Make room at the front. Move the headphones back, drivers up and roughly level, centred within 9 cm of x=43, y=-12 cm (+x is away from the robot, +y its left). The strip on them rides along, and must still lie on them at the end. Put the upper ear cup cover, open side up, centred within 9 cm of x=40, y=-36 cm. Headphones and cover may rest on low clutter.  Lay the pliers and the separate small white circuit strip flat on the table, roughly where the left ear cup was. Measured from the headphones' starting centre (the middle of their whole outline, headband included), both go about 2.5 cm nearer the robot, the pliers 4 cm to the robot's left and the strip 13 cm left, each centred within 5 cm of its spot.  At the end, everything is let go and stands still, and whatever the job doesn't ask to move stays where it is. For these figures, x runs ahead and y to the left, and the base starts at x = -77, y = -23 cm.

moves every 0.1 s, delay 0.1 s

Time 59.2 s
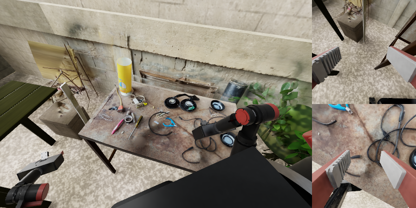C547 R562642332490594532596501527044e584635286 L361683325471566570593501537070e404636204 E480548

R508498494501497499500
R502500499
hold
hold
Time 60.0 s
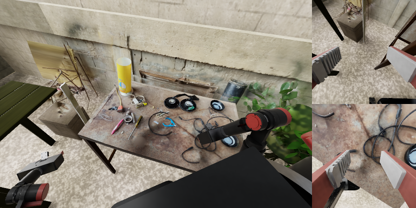C547 R565642329489594532595500531044e588636283 L361683325471566570593501537070e404636204 E480548

hold
hold
hold
hold
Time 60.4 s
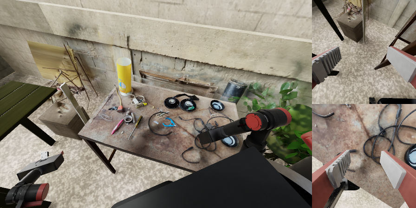C547 R565642329489594532595500531044e588636283 L361683325471566570593501537070e404636204 E480548

hold
hold
hold
hold
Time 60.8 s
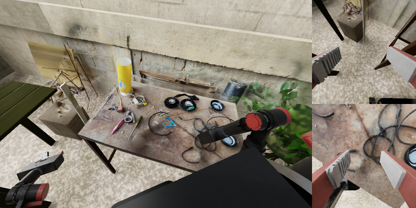C547 R565642329489594532595500531044e588636283 L361683324471566570593501537070e404636204 E480548

done
